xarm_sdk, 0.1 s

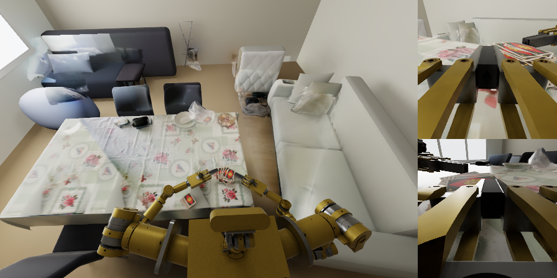R 438 -136 50, 64 77 -8, 77 -64 0, 0. L 473 15 62, 44 -89 -9, -90 -45 0, 0. Camera -111 80 1201, 62 -2 -79, -4 -100 -1
right.set_servo_cartesian([437.7, -136.0, 50.3, -178.7, -85.6, 48.9])
right.set_gripper_position(0)
left.set_servo_cartesian([473.3, 14.8, 61.7, -178.0, -84.9, -65.5])
left.set_gripper_position(0)

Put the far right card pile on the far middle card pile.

right.set_servo_cartesian([430.4, -135.3, 46.8, -179.9, -85.7, 49.7])
left.set_servo_cartesian([466.3, 13.2, 57.1, -179.9, -84.0, -64.5])
